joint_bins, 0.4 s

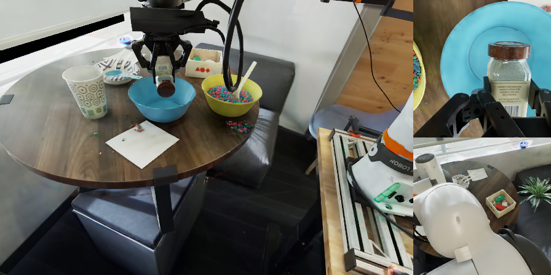R joints -2 15 11 -110 -7 126 67, 612 79 103, 2 -4 -100, 82 58 -1, 43. Camera 342 534 359, 22 -73 -65, -93 -36 9

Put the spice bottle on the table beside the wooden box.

128 129 128 129 129 127 127 7
